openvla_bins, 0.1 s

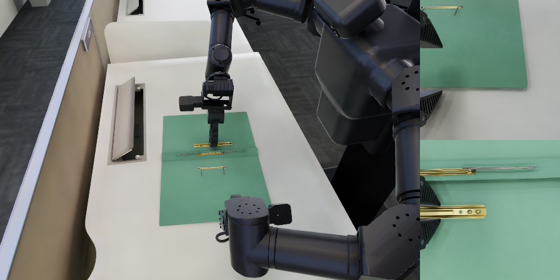R 12 8 1161, -4 72 70, -8 -70 71, 16. L 74 218 921, -7 11 99, 7 99 -11, 54. Camera 833, 0 -71 -70

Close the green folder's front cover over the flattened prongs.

128 128 128 128 128 128 21 139 128 129 126 129 128 128
